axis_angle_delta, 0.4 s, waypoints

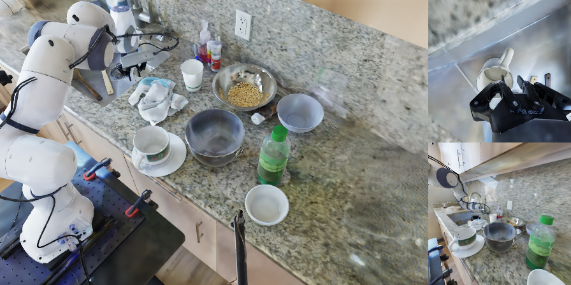R 611 383 86, -3 2 -100, -91 41 4, 40. Camera -66 -632 1181, 45 37 -81, 63 -78 -1

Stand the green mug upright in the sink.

position: -0.7 -1.5 7.8; rotation: 0.23 0.59 0.77 0.8; gripper: 4.0
